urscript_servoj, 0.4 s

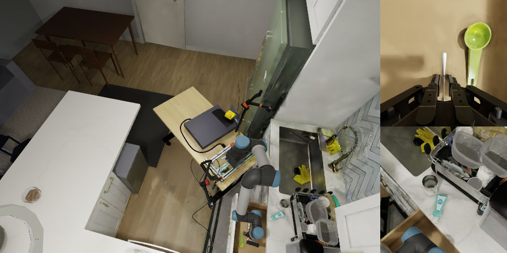R joints -225 -31 89 -148 -90 9, 567 -382 -184, 0 0 -100, -81 -59 0, 14. Camera 380 -864 1732, -43 34 -84, 61 79 0
servoj([-3.9310, -0.5464, 1.5601, -2.5818, -1.5687, 0.1510])
rq_move(213)

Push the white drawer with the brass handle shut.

servoj([-3.9326, -0.5736, 1.5701, -2.5648, -1.5687, 0.1494])
rq_move(180)
